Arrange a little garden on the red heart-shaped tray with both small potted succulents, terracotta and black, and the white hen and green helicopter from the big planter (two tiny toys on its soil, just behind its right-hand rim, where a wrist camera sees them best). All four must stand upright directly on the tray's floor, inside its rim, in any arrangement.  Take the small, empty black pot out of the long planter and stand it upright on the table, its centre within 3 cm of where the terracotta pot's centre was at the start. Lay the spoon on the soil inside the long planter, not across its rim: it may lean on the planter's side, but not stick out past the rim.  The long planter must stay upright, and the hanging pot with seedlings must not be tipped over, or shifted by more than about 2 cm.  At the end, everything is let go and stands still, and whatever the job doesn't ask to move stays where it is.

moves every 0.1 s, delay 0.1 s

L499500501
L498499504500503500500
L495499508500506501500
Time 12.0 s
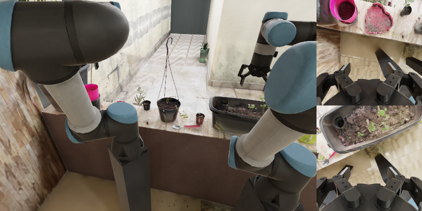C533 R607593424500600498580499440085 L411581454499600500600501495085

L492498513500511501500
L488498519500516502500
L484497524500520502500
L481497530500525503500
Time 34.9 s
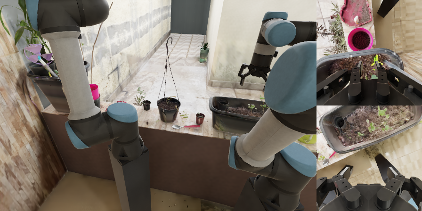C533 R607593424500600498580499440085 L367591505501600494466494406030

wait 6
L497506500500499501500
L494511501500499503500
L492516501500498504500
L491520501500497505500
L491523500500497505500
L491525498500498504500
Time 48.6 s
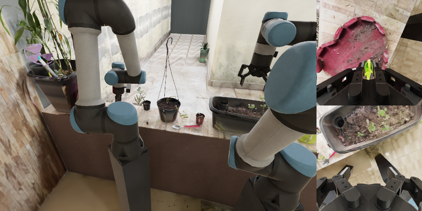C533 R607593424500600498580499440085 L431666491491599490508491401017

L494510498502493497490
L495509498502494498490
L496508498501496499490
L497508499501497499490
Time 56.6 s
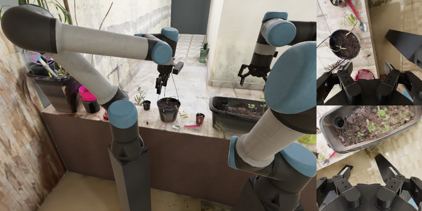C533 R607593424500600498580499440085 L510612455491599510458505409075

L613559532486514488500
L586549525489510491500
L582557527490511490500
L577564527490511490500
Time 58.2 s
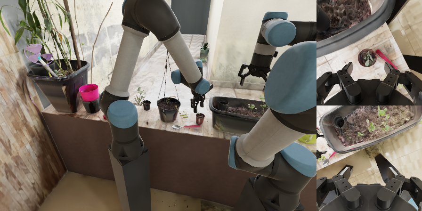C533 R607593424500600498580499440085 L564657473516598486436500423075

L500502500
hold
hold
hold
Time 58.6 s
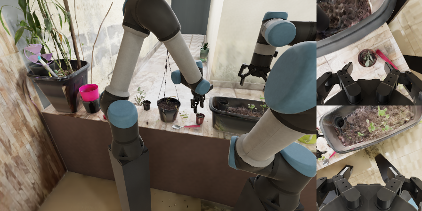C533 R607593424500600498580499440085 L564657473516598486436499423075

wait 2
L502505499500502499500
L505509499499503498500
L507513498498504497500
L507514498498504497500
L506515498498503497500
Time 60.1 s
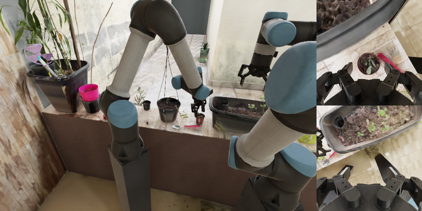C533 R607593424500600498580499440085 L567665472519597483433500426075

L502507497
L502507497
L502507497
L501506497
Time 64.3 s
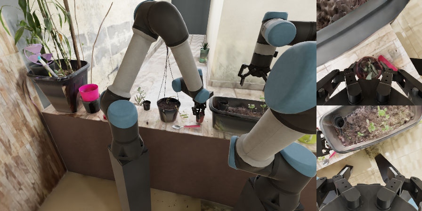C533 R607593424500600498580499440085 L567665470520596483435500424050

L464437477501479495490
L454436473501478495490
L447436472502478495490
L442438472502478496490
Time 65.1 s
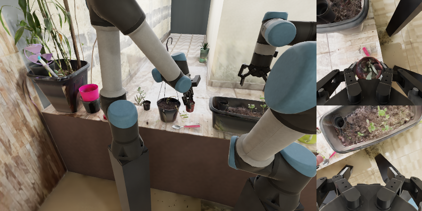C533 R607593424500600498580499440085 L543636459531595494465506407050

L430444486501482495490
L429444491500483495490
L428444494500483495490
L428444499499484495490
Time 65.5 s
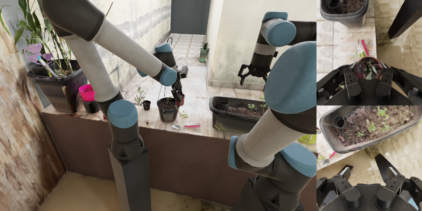C533 R607593424500600498580499440085 L527622456536593499479507403050

L445457500499488496490
L445457503499488496490
L445455507499489495490
L440450512499488495490
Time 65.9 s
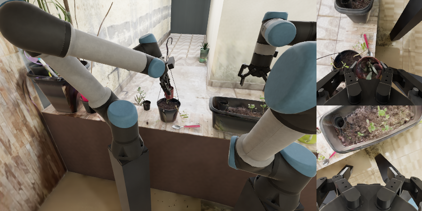C533 R607593424500600498580499440085 L512611456539592502490507401050

L452459510500491495490
L466470508500493497490
L481481504500496498490
L491489502
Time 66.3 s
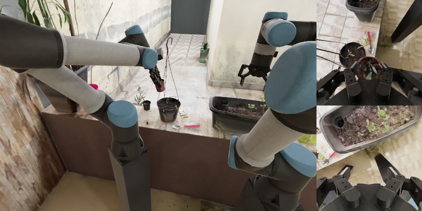C533 R607593424500600498580499440085 L501603459542591505498506400050

L496493501
L498495501
L499496501
L500498500
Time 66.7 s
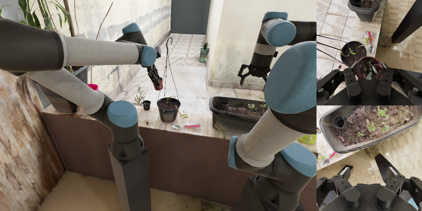C533 R607593424500600498580499440085 L500601459542591505499506400050

hold
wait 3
L499503504
L495510516500496501490
L486521534500492503490
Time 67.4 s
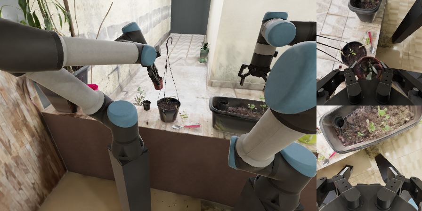C533 R607593424500600498580499440085 L500601459542591505499507400050

L473536554499487505490
L457552571498482507490
L438569583497479508490
L446558566497483506490
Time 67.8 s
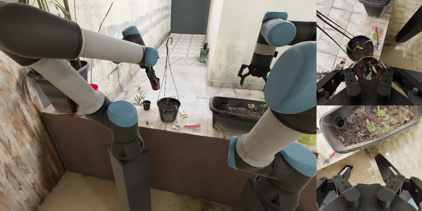C533 R607593424500600498580499440085 L494610473537592509510506401050

L430570566496481506490
L416580560495480506490
L430566546496483505490
L417576540496482505490
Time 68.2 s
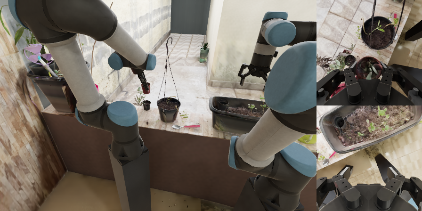C533 R607593424500600498580499440085 L477627489531594511525503403050

L410581531495482505490
L405585522495482505490
L425568514496486504490
L433561506496488503490
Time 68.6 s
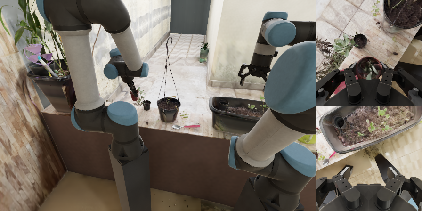C533 R607593424500600498580499440085 L457645496525596512539501408050

L450546501497491502490
L466532500498494501490
L478520499499496501490
L488511499
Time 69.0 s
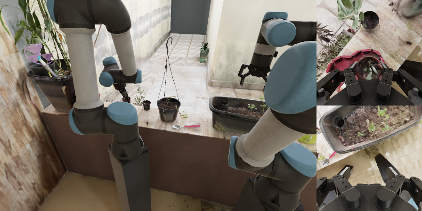C533 R607593424500600498580499440085 L446655496523597512545500411050

L493506499
L496504499
L498503499
L498502499
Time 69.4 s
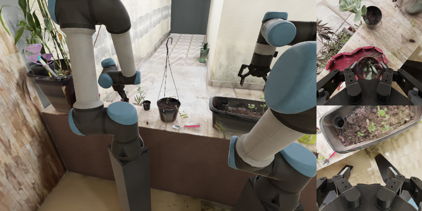C533 R607593424500600498580499440085 L444656496523597512546500411050

hold
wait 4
L501504501
L501508502500499500490
L501512503
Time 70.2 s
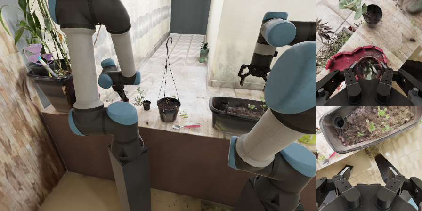C533 R607593424500600498580499440085 L444657496522597512546500411050

L501513504500498500490
L501513504
L501513504500498499490
L501510504
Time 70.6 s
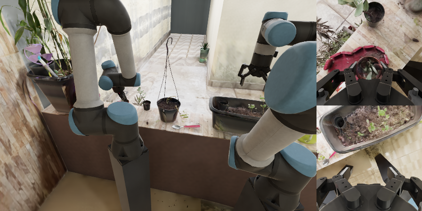C533 R607593424500600498580499440085 L444660497522597512548500412050

L501509503
L501508503
L501508503
L501507503
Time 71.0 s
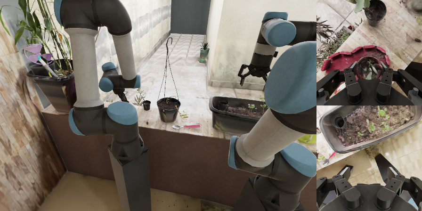C533 R607593424500600498580499440085 L444662497523597512548499412050

L501507502
L501506502
L501505502
L501505501
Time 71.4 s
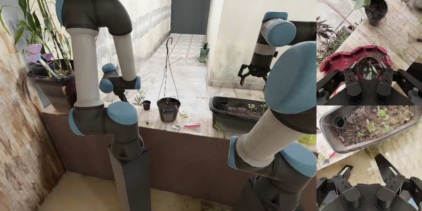C533 R607593424500600498580499440085 L444664498523597512548500412050

L501505501
L501504501
L501504501
L501504501
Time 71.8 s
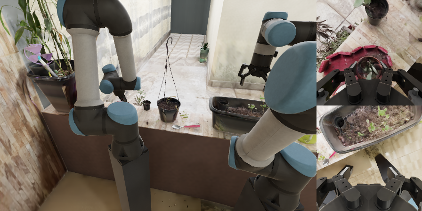C533 R607593424500600498580499440085 L444665498523597512548500412050

L501504501
L501504501
L501504501
L501504501
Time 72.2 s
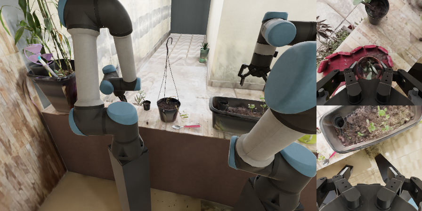C533 R607593424500600498580499440085 L444666498523597512548500412050

L501504501
L501504500
L501503500
L501502500
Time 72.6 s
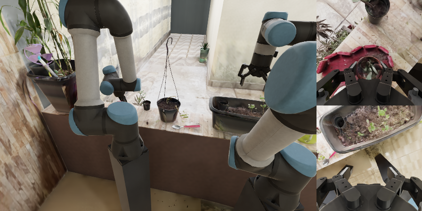C533 R607593424500600498580499440085 L444667498523597512548500412050

hold
hold
hold
hold
L501500500500499500523
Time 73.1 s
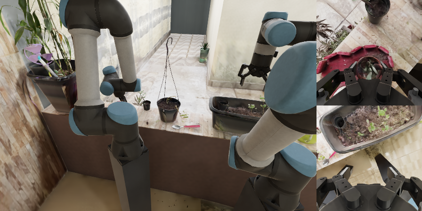C533 R607593424500600498580499440085 L444668498523597512548500413050

L501500500500499500523
L500500500500499500523
L500500500500500500523
L500500500500500501518
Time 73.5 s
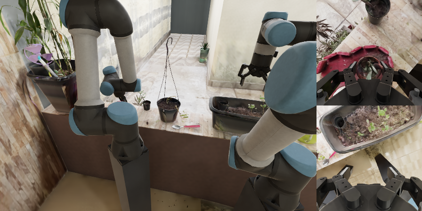C533 R607593424500600498580499440085 L444668498523597513549500413069

hold
hold
hold
hold
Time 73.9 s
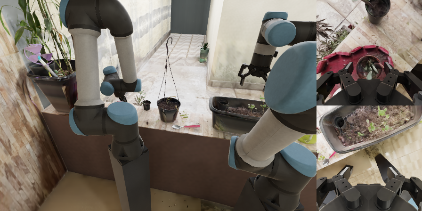C533 R607593424500600498580499440085 L444668498522597512549500413072

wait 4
L497489499
L495479498
L495472497501496498500
L495467497502492497500
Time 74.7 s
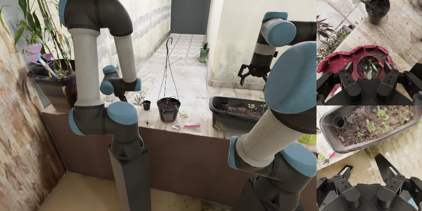C533 R607593424500600498580499440085 L444665498522597513549500413072

L502472499503486495506
L509478500504481494506
L511485501504482495506
L515490503504482495506
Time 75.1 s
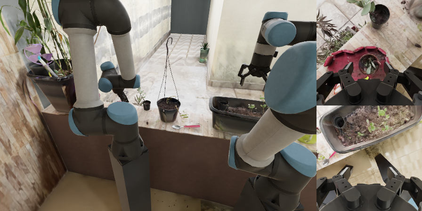C533 R607593424500600498580499440085 L444658497524595518559500419077

L518494504504482495500
L521496504504482495500
L519498504504485496500
L520500504504485496500
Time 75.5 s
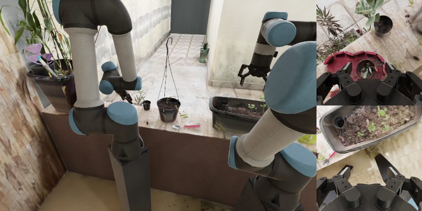C533 R607593424500600498580499440085 L449657498524594525570501429078

L521501504504485497500
L522502504504485497500
L522503504504485497500
L522504504504485497500
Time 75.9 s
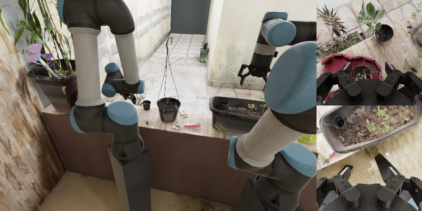C533 R607593424500600498580499440085 L454656500523592532579501438078

L522504504504485497500
L521504504504486497500
L520504504504487497500
L517504503503489498500
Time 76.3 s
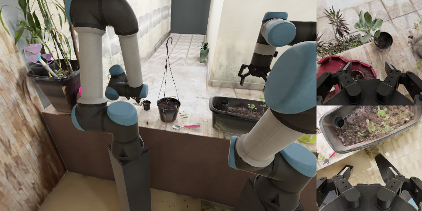C533 R607593424500600498580499440085 L459657501521590538586501448078

L515504503503489498500
L514504502502490498500
L513504502502490499500
L512504502502490499500
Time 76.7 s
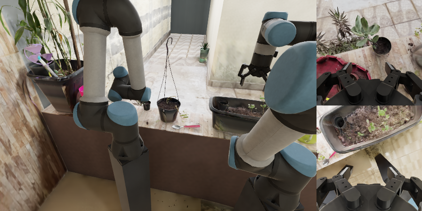C533 R607593424500600498580499440085 L463657502519589542590501456078

L511504502502491499500
L510504502502492499500
L509504501502493499500
L507504501502494499500
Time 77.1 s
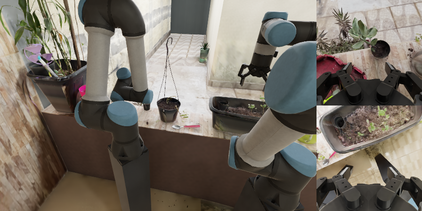C533 R607593424500600498580499440085 L465658502517588545593501463078

L507504501502494499500
L506504501501494500500
L506503500501495500500
L505503500501495500500
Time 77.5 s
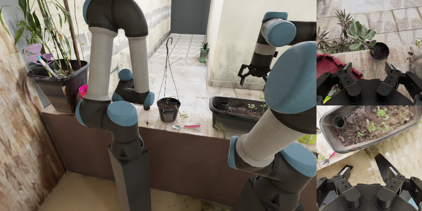C533 R607593424500600498580499440085 L467658503515587548595501468078

L505503500501495500500
L504503500501496500500
L504503500501496500500
L504503500501496500500
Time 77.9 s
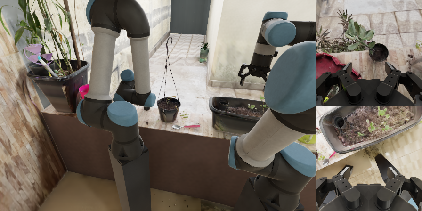C533 R607593424500600498580499440085 L468658503514586549596501471078

L504503500501496500500
L503503500501496500500
L503503500501496499500
L503503500501496499500
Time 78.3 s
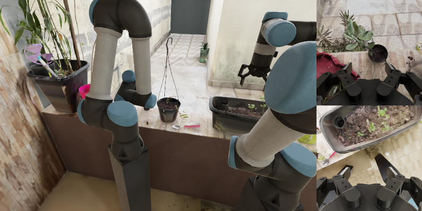C533 R607593424500600498580499440085 L469658503512585551597501475078

L503503501500496499500
L504503501500496500500
L503503500500497500500
L503503500
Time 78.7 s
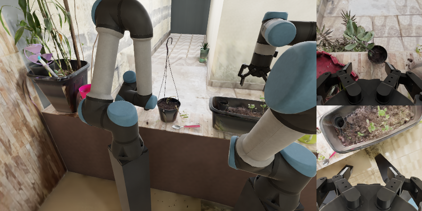C533 R607593424500600498580499440085 L470659504511585552597501478078

L502503500
L501503499
L500503499
L500503499
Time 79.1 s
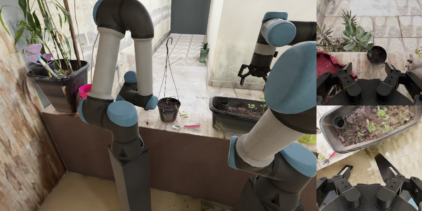C533 R607593424500600498580499440085 L471659504511585552598501479078

L500502499
hold
hold
hold
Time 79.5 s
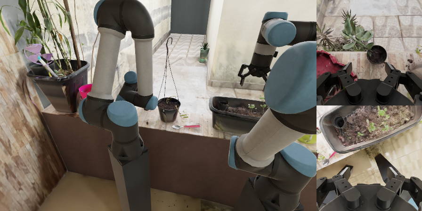C533 R607593424500600498580499440085 L471659503510585552598501479078

hold
L505501502499494500500
L510502504497487500500
L513503505496485500500
L516502509495483500500
L517500511495483500500
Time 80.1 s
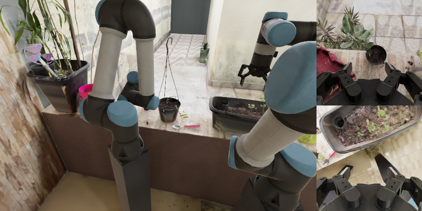C533 R607593424500600498580499440085 L472661504505586550599501488078

L517499513495483500500
L516498513495485500500
L513501513496487499500
L510503512496489499500
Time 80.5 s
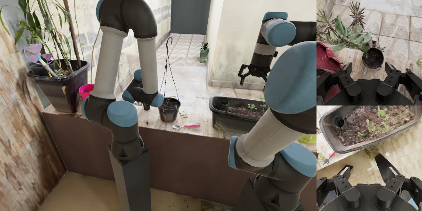C533 R607593424500600498580499440085 L476661506498589546600501502078

L507505512497490499500
L506506511497491499500
L505506510497492499500
L504505508498495499500
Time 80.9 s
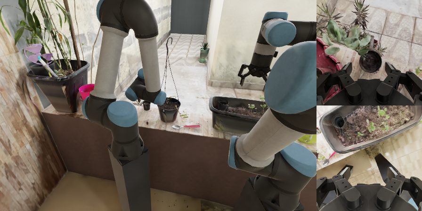C533 R607593424500600498580499440085 L478663508495590543600500510078

L502505507499497500500
L501505506
L501506506
L500506505
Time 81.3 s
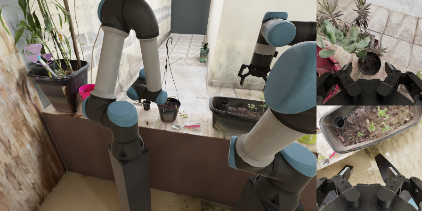C533 R607593424500600498580499440085 L478664510494591542599501512078

L500506505
L500505505
L500504505
L500504505
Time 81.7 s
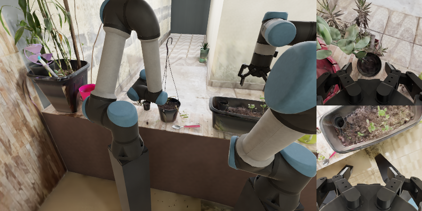C533 R607593424500600498580499440085 L478666510494591542599501512078

L500503505
L500503505
L500503504
L500503504
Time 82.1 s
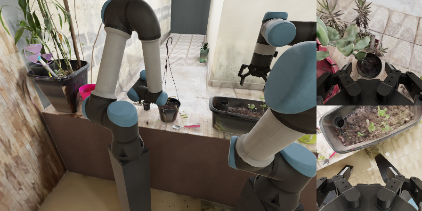C533 R607593424500600498580499440085 L478667511494591542599501512078

L500503504
L500502504
L500502504
L500502504
